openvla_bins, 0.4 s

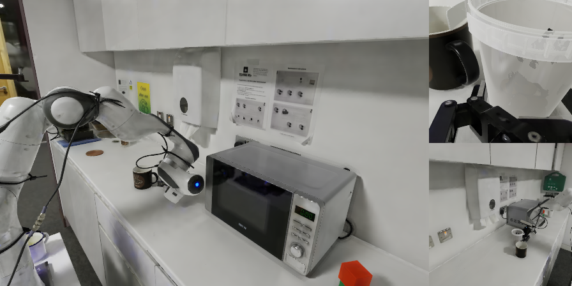R -220 181 1135, -45 9 89, 88 -11 46, 87. Camera 571, 4 -95 -31

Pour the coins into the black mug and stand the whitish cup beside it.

128 128 128 128 128 128 254
